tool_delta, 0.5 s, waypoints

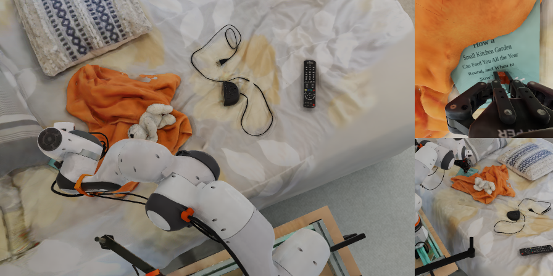R -489 1360 376, -12 99 11, -69 0 -72, 16. Camera 1396, 0 95 31, 100 0 0

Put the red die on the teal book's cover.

R498500500500500500526
